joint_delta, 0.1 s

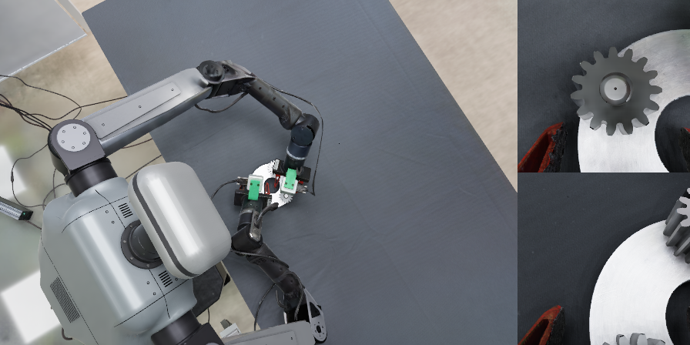R joints -9 153 -47 -86 -74 53, 289 20 28, 45 55 -70, 77 -64 0, 57. L joints -17 171 -105 -15 69 79, 367 -33 25, -45 -43 -78, -69 72 1, 56. Camera 246 -61 1231, 6 9 -99, 86 -52 0

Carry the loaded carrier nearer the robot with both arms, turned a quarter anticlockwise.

R500500496500500494501 L500500500500500500501
